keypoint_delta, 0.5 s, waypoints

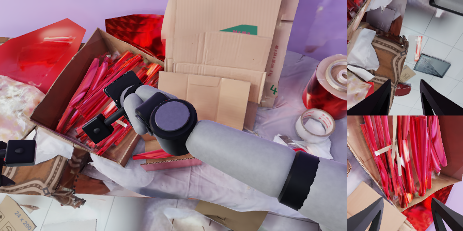R -156 475 273, -42 78 46, -51 -62 59, 58. L -386 463 108, 0 100 0, 16 0 -99, 35. Camera 664, -9 90 43, 99 10 0

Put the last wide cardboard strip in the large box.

R512489500505502501499496506 L500500500501500496499500504
